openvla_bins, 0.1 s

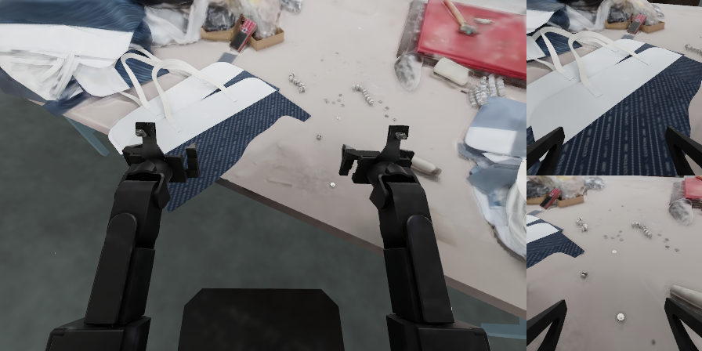R 243 -61 555, 0 -60 80, 100 3 3, 99. L -212 -66 545, 1 -62 79, 100 3 1, 99. Base. Camera 552, 3 -51 -86

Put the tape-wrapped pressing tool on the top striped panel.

128 128 128 128 128 128 252 128 128 128 128 128 128 253 132 129 128
